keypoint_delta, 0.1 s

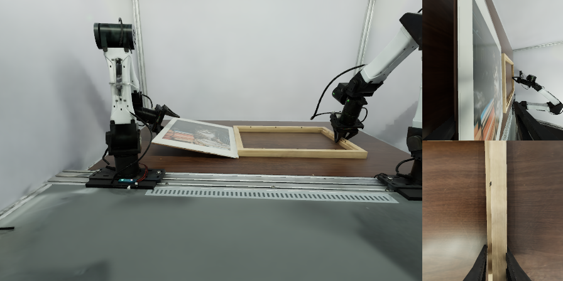R 532 285 878, 5 94 35, 100 -3 -6, 26. L -159 228 927, 83 37 41, 43 -90 -5, 70. Camera 303, 0 31 95, 100 0 0

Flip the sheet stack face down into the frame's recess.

R499500500509501495480503498 L497502499493515509492504503
